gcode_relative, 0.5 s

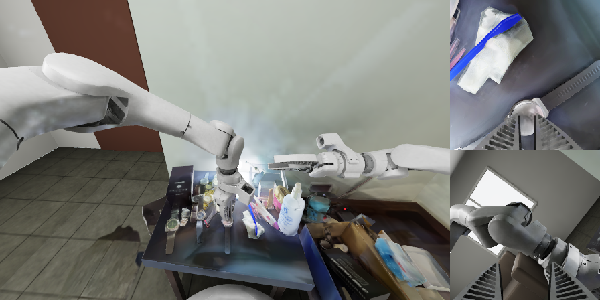R 438 -126 320, 0 100 0, 58 0 -82, 58. L 456 14 37, 0 -1 -100, -82 57 0, 16. Base. Camera 43 26 618, 84 0 -54, 0 -100 0

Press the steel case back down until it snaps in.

T1 G91 G1 X0.0 Y0.0 Z0.0 A0.0 B0.0 C0.0 S59.2
T2 G91 G1 X0.3 Y-1.0 Z-7.7 A0.0 B0.0 C0.0 S18.2
